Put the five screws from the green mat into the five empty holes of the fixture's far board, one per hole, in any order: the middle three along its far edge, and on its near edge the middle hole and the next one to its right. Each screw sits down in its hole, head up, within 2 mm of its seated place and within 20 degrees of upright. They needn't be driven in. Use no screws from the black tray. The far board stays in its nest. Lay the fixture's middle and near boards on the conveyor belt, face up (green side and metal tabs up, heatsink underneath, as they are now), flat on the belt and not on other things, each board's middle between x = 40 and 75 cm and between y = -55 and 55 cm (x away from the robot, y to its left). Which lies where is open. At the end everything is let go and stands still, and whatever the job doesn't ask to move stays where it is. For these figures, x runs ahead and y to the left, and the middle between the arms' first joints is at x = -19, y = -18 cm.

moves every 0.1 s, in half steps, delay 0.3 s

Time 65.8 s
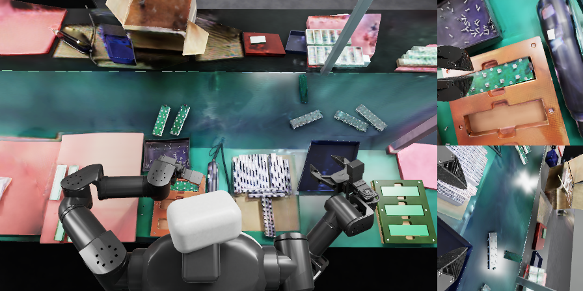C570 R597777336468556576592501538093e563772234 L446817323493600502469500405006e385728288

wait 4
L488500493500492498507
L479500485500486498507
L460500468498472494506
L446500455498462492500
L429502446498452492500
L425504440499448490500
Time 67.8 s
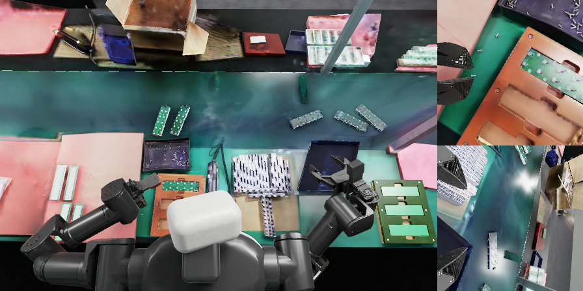C570 R597777336468556576592501538093e563772234 L412820300506600504548501412013e366736244

L494528492
L498522496
L500512498
L500506496
L500504498
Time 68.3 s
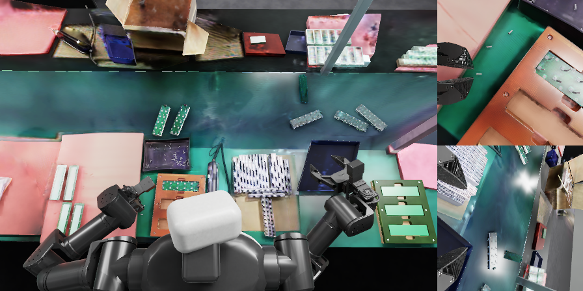C570 R597777336468556576592501538093e563772234 L409827297507600505556501417013e368741234

L500504498
L500504498
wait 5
L500506500
L502512500
L502522498
L504528500500502500500
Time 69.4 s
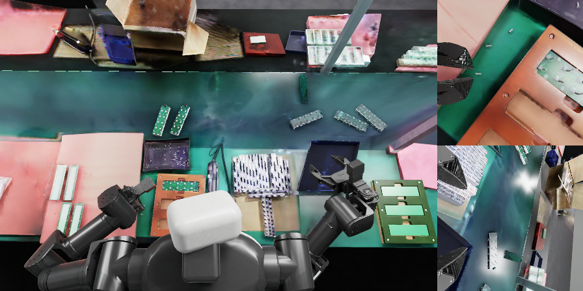C570 R597777336468556576592501538093e563772234 L409828297507600505556500417013e368741234

L502524500
L502518500
L502510504
L502506504
L500502502500500498495
